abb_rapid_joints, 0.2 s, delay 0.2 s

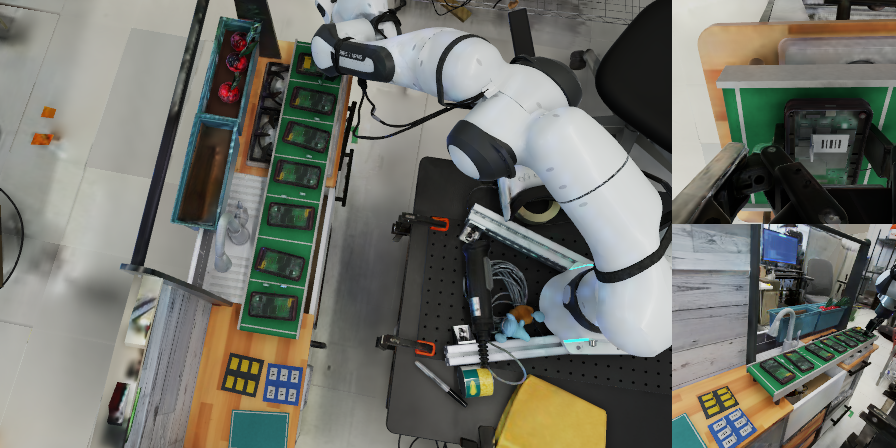R joints -37 74 -8 -59 27 142 -60, 612 -503 75, 24 1 -97, -3 100 0, 59. Camera 455 201 1291, 5 -24 -97, -98 -19 0
MoveAbsJ [-36.5,74.1,-7.8,-58.9,27.5,141.8,-59.9], vmax, fine, tool0;
g_MoveTo 59.1;

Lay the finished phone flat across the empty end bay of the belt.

MoveAbsJ [-36.4,73.9,-7.8,-59.2,27.4,142.1,-60.0], vmax, fine, tool0;
g_MoveTo 18.6;
